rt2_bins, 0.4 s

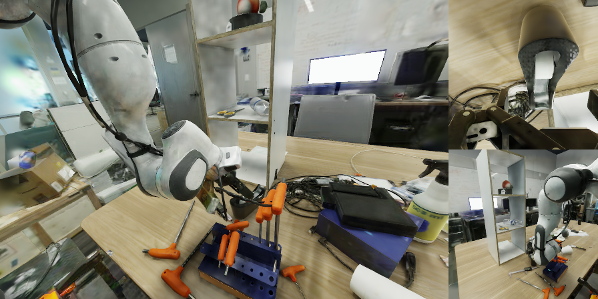R 600 -57 97, 51 -22 -83, 40 92 0, 83. Camera 203 -278 479, 73 53 -42, 55 -83 -8

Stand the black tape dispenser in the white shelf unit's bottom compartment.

0 137 124 104 128 128 128 0
